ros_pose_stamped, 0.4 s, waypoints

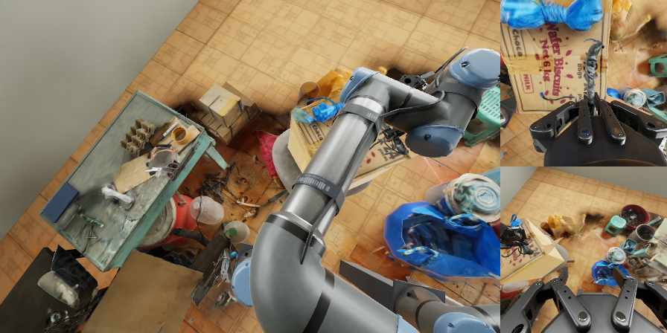R 379 -349 527, 47 -3 -88, -2 -100 2, 87. L 505 -55 358, 0 0 -100, 58 -82 0, 17. Camera 173 242 1047, 22 15 -96, 21 -97 -11
right_pose: {position: {x: 0.3795, y: -0.3485, z: 0.5274}, orientation: {x: 0.970, y: -0.007, z: 0.243, w: 0.012}}
right_gripper: {position: 0.0874}
left_pose: {position: {x: 0.5051, y: -0.0551, z: 0.3579}, orientation: {x: 0.953, y: 0.304, z: -0.001, w: 0.001}}
left_gripper: {position: 0.0167}

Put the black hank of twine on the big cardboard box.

left_pose: {position: {x: 0.5054, y: -0.0560, z: 0.3283}, orientation: {x: 0.954, y: 0.300, z: -0.001, w: 0.001}}
left_gripper: {position: 0.0000}
